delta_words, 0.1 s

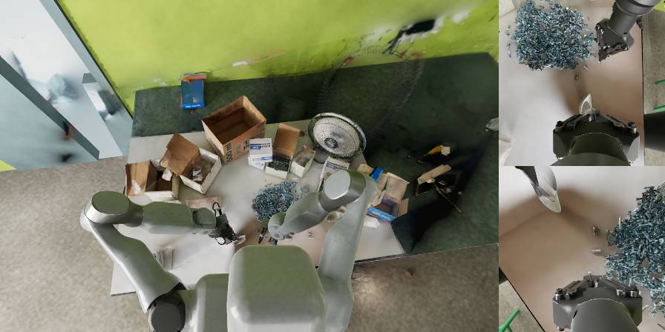R 133 1275 235, 0 100 0, 40 0 92, 2. L -38 1216 227, 48 88 -4, 30 -21 -93, 1. Camera 1288, 1 89 45, 100 -1 0

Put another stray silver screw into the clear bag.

R left 16 up 31 away 3 tipaway 1 ccw 2 tipleft 3 close 2 L right 0 tipaway 0 close 1
